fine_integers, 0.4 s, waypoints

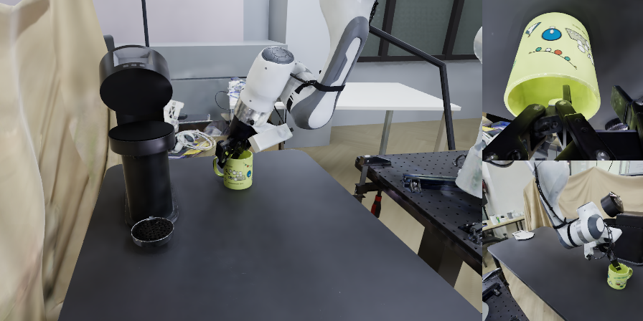R 603 -262 83, 29 -38 -88, 79 61 -1, 42. Camera 719 602 460, -16 -90 -39, -98 17 0
60338,-26237,8313,11784,24091,-3059,4208

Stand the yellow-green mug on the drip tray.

60316,-26162,8297,11914,24102,-2988,4208
